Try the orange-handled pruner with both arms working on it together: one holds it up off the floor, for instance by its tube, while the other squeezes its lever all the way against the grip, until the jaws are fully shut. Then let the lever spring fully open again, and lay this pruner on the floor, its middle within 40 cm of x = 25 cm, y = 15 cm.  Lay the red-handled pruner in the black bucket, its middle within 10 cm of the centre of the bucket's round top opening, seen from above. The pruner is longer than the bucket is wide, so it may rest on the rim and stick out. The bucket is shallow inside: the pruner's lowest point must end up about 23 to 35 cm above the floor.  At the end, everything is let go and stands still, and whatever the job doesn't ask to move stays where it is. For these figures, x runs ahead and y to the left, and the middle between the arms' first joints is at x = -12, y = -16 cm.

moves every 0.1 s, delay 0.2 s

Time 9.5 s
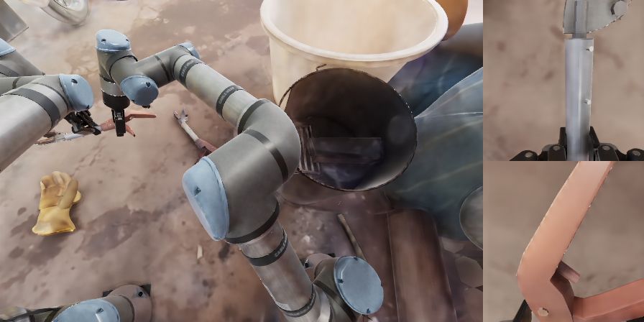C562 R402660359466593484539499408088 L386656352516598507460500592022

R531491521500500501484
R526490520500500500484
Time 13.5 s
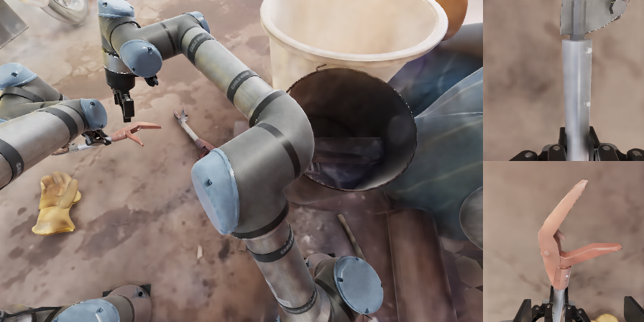C562 R413645362472593477561498421088 L386677352519598508460500592022

R564531504501448497500 L501534499
R565531505501447497493 L500524500500500500514
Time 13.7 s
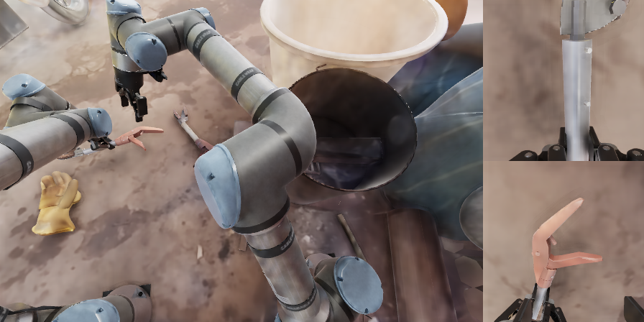C562 R421648362479594472576498435088 L386683352519598508460500592022

R565530506501447497493 L500516500500500500509
R564529508501446497490 L500510500500500500535
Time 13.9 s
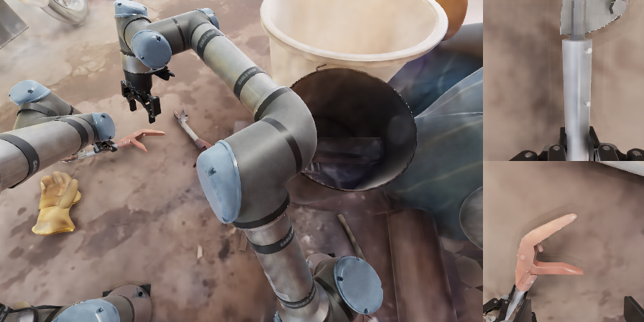C562 R429652363487594469588497453088 L386686352519598508460500592022

R564529508501446497490 L500506500500500500535
R562526510501446497494 L500503499500500500531
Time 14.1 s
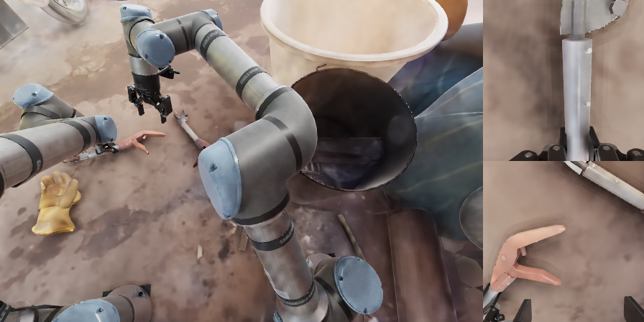C562 R436655364495595468596497474081 L386688352519598508460500592026

R560524511501446497495 L500502499500500500525
R558522512502447498500 L498491498500500500513
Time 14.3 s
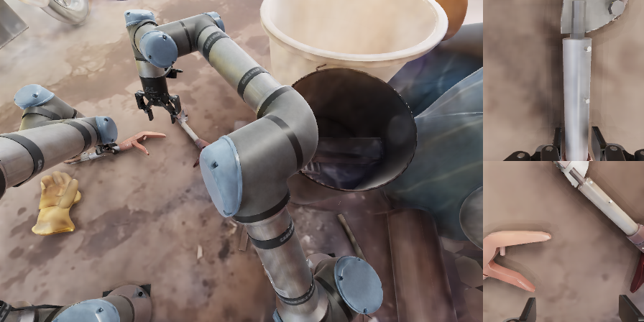C562 R444659365503595468600495496078 L386688352519598508460500592044

R556521512502447498500 L496481498
R553532509502452499500 L493462497500500500507
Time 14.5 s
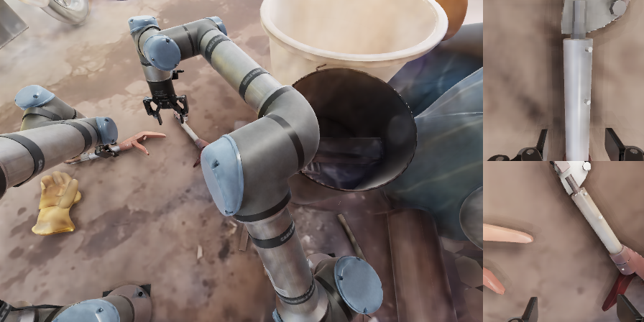C562 R451662366511595470598494519076 L386689352519598508460500592057

R551542506502457499500 L490444497500500500507
R541545501502468499500 L488433496500500500523
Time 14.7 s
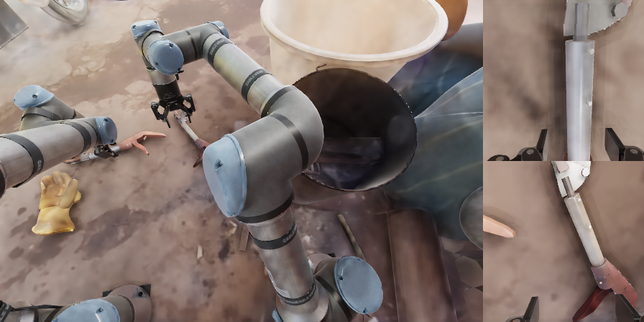C562 R458665368518595475592493540075 L385687351519598508460500592057

R532545498501478500500 L486427495500500500523
R521533497501487500500 L488435496501500500524
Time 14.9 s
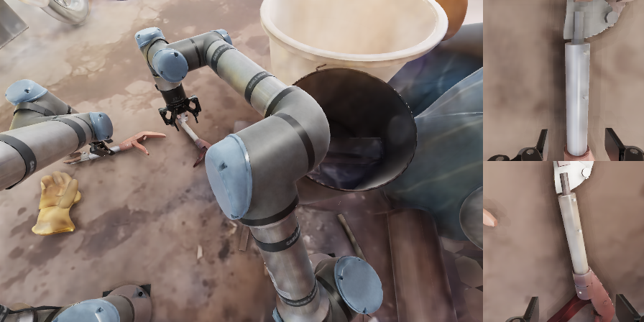C562 R463670368522595479583493555075 L384680351519598508460500592063

R512522497500493500500 L490444496501500500524
R507512498 L493460497501500500511
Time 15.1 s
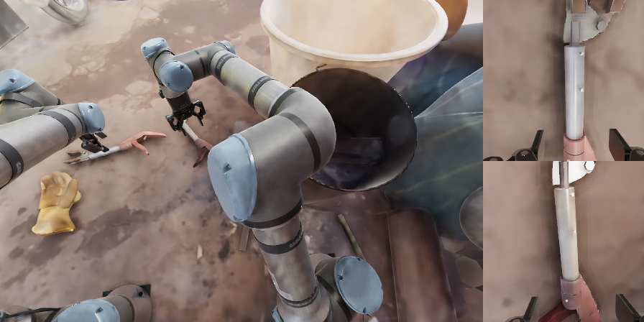C562 R467675368524595481579492561075 L382672350519598508460501592077

R503505499 L496474498501500500507
R502502500 L498484499
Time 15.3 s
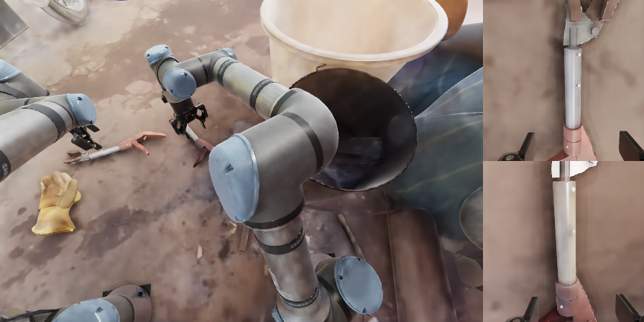C562 R468678368525595482577492563075 L381666350519598508460500592086

L499490500
L500493501
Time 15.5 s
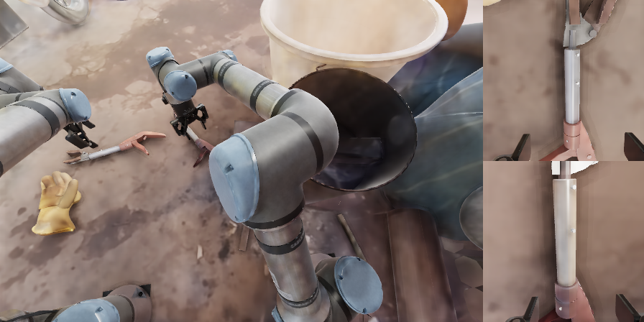C562 R468678368525595482577492564075 L381663350519598508460500592088

L500495501
L500496501
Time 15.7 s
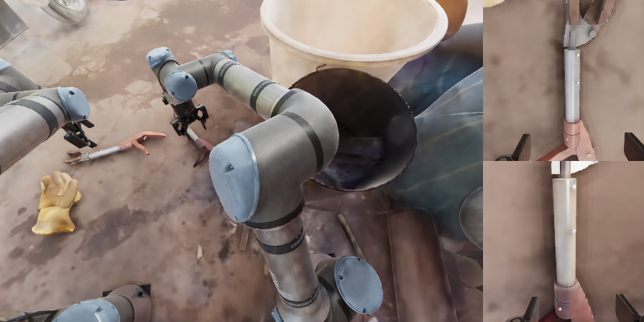C562 R469678368525595482577492564075 L381663350519598508460500592088

L500497501
hold
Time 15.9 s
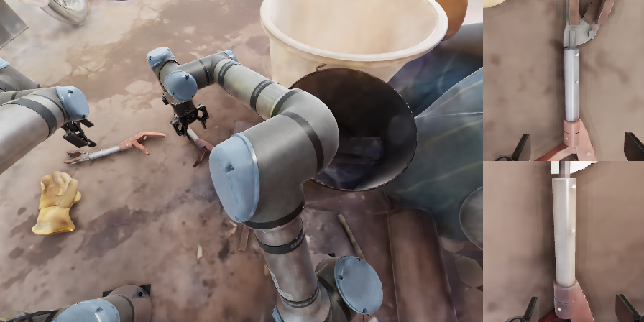C562 R469678368525595482577492564075 L381662350519598509460500592088

hold
hold
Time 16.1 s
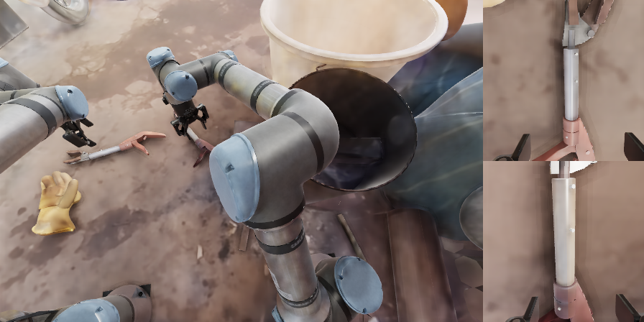C562 R469678368525595482577492564075 L381662350519598509460500592088

hold
hold
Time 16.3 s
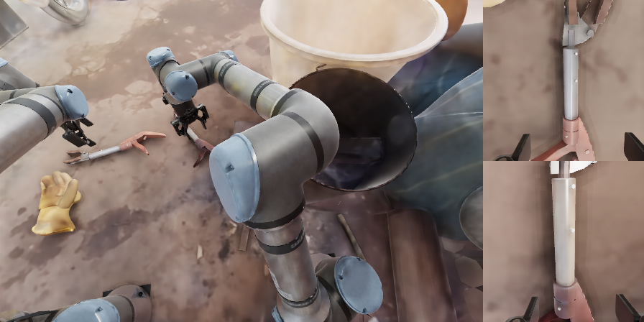C562 R469678368525595482577492564075 L381661350519598509460499592088

R501503498
R502507497
R503511496
R504513495
R504514495
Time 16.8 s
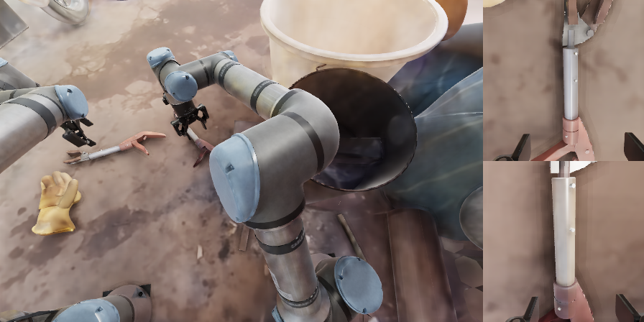C562 R469679367525595482577492564075 L381661350519598509460499592088

R504515494501501500500
R504515494
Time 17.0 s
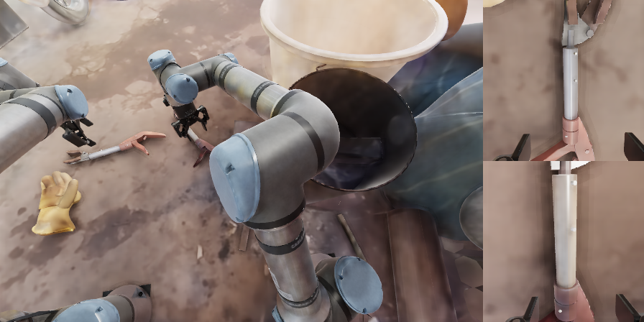C562 R469681367525595482577492564075 L381661350519598509460499592088

R505516494
R505516494
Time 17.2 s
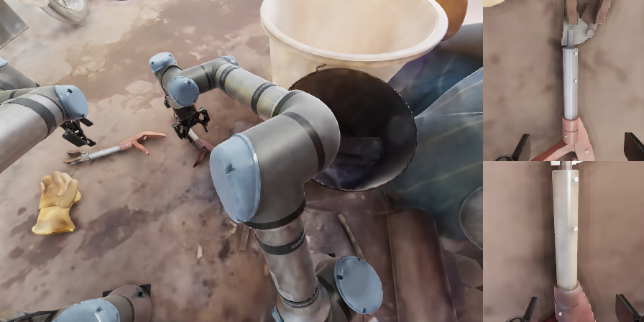C562 R470682366525595482577492563075 L381661350519598509460499592088

R505516494
R505515495
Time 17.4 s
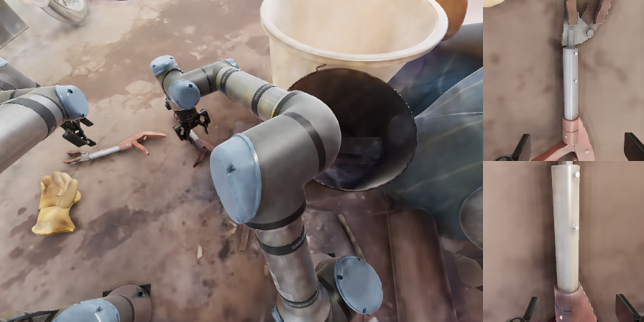C562 R470684365525595482577492563075 L381662350519598509460500592088

R504512496
R503508497
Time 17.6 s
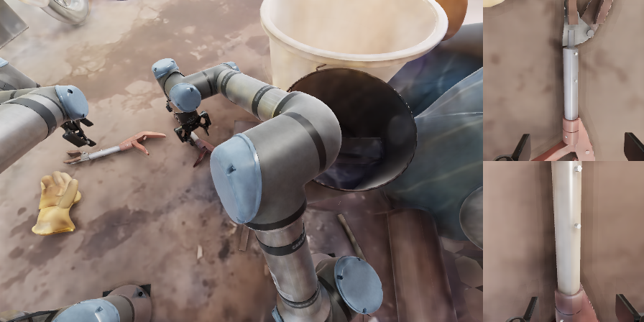C562 R471686365525595482577492563075 L381662350519598509460500592088

R502505498
R501503499
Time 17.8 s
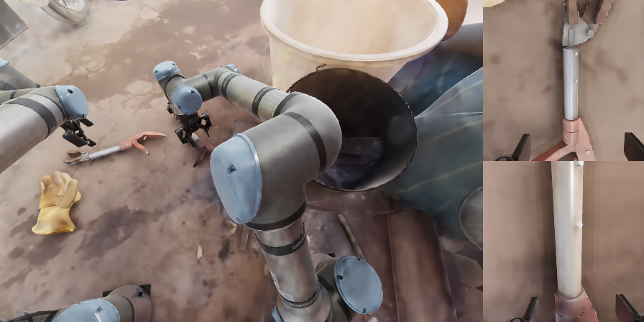C562 R471688364525595482577492563075 L381662350519598509460500592088

hold
hold
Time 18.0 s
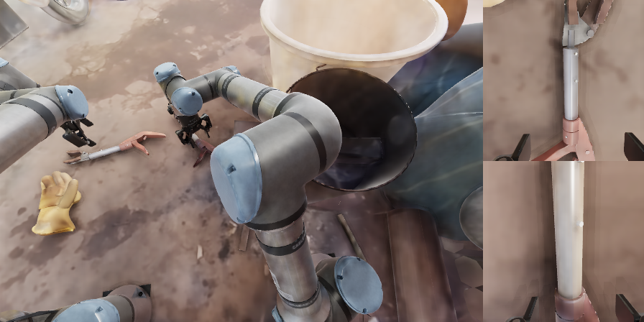C562 R472688364525595482577492563075 L381662350519598509460500592088

hold
hold
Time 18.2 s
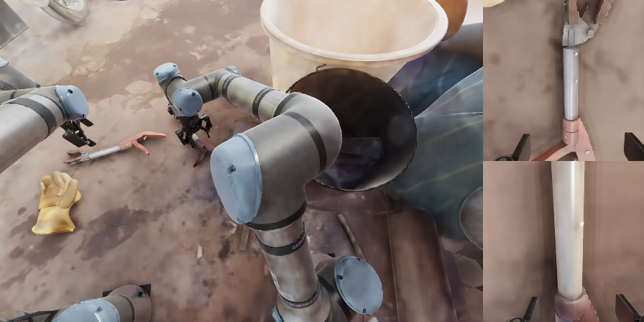C562 R472688364525595482577492563075 L381662350519598509460500592088

hold
R500499500500500500460
R500499500500500500460
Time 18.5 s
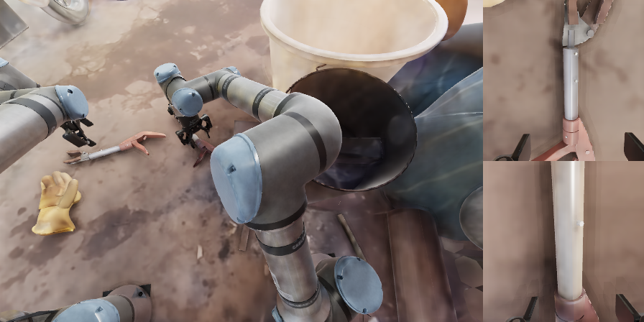C562 R472688364525595483577492563075 L381662350519598509460500592088

R500499500500500500460
hold
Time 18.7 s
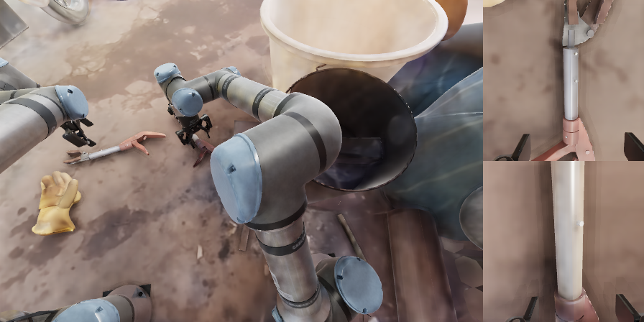C562 R472688364525595483577492563075 L381662350519598509460500592088

R500499500500500500460
R500499500500500500460
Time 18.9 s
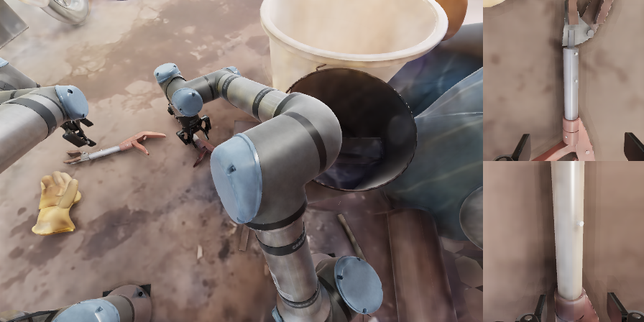C562 R472688364525595483577492563045 L381662350519598509460500592088

R500500500500500500460
R500500501500500500460
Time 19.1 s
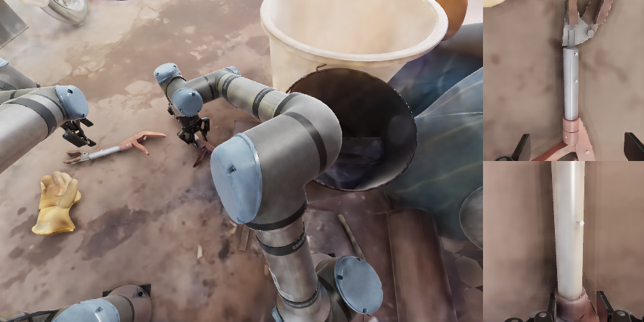C562 R472688364525595482577492563042 L381662350519598509460500592088

R500486499500501500460
R500472498500502499490
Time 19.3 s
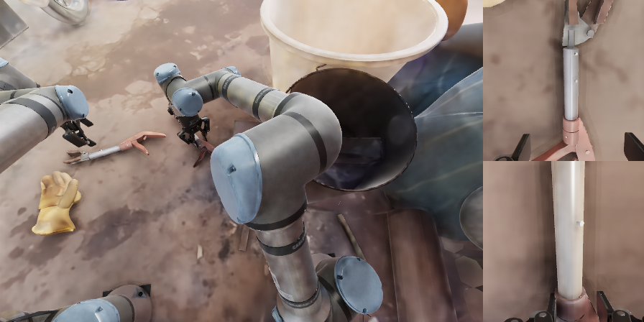C562 R472688364525595482577492563042 L381662350519598509460500592088

R500449491500506498490
R500430484499510498490
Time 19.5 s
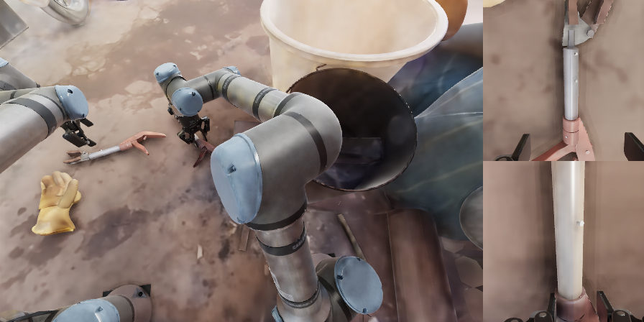C562 R472687364525595482577492563042 L381662350519598509460500592088

R502416475499515497490
R503407467498519497490
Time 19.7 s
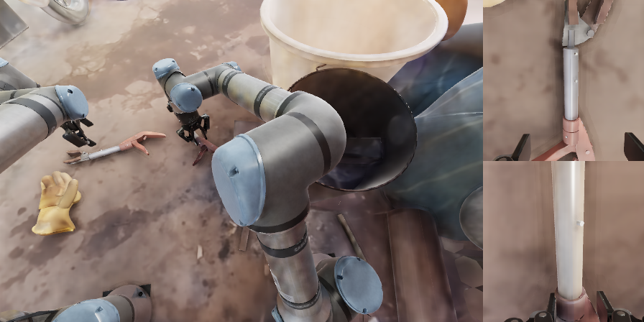C562 R472680363525595481579491561042 L381662350519598509460500592088

R506403461498522496490
R509401457497524496490
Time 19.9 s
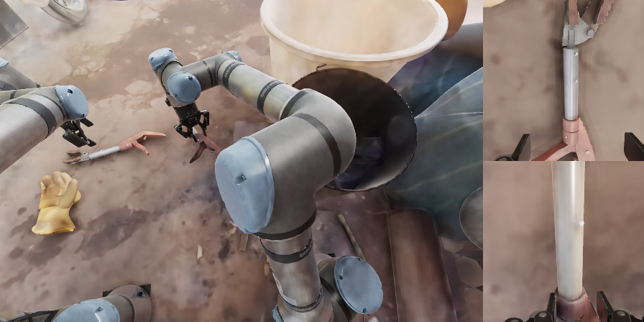C562 R472670360525595479583490555042 L381662350519598509460500592088

R513401454497525496490
R517402452497525496490
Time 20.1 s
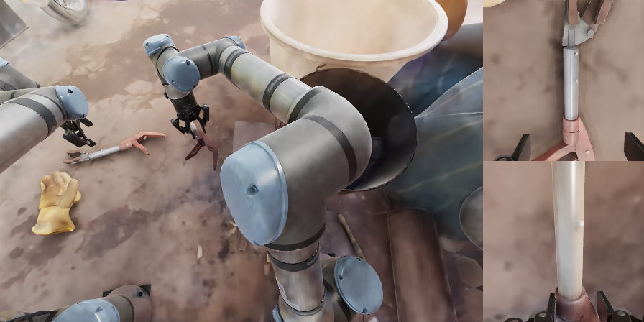C562 R473658355524594476587489547042 L381662350519598509460500592088

R524404452497524496490
R529406451497524496490
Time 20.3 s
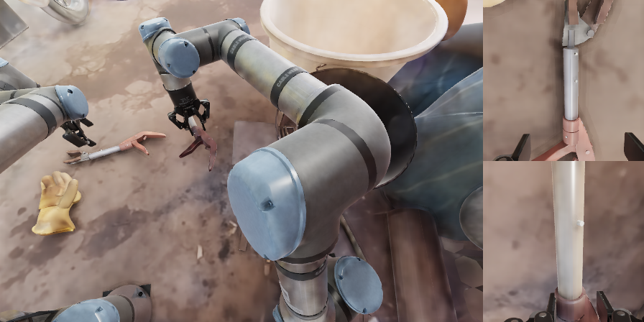C562 R475646350523593472592488538042 L381662350519598509460500592088

R536409451498522496490
R542411451498521496490
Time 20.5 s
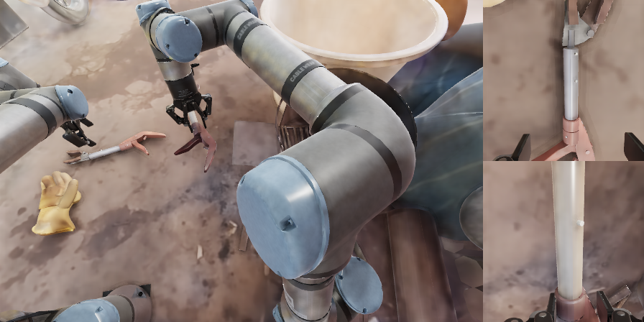C562 R478634344522592469595487529042 L381662350519598509460500592088

R549414452498519497490
R554417452499518497490
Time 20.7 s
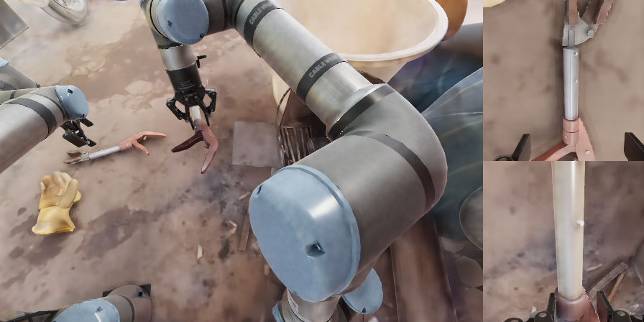C562 R482623338521592466597486520042 L381662350519598509460500592088

R560422452499516497490
R564425453499515497490
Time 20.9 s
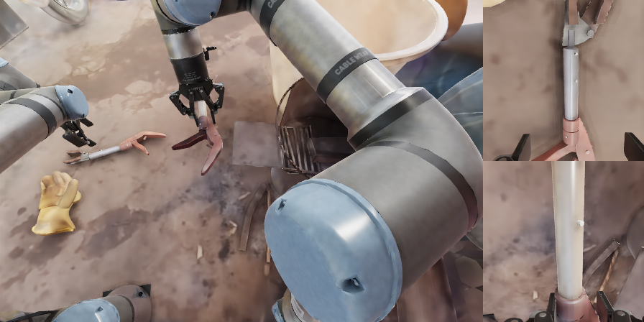C562 R488613333519591464598485513042 L381662350519598509460500592088

R569431453499513497490
R573434454498512497490
